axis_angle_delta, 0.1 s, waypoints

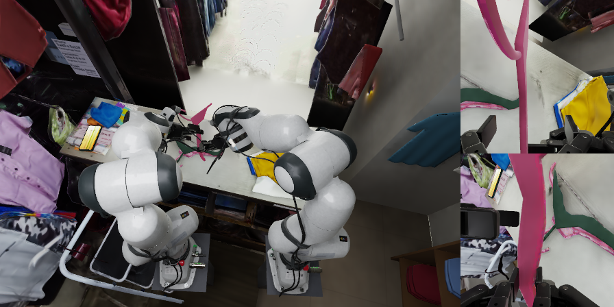R 430 169 163, 2 77 -64, 35 -61 -71, 24. L 488 191 195, 29 -63 -72, -2 -75 66, 84. Camera -171 -3 1184, 50 3 -87, 3 -100 -1

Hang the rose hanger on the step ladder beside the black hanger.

right rotation: -0.97 -0.23 0.00 0.3; gripper: 0.0
left position: 0.6 -0.1 -1.2; rotation: 0.83 -0.15 0.53 1.4; gripper: 8.4
